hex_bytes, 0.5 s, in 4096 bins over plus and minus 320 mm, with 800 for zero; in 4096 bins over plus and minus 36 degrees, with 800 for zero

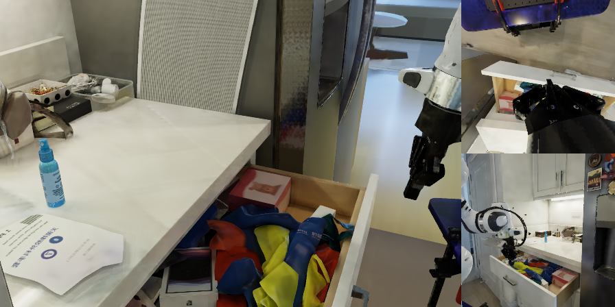R 313 408 664, -16 99 5, -20 2 -98, 0. Camera 437, 0 45 89, 100 0 0

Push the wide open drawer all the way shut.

816814AC76DE7A4A00FF5
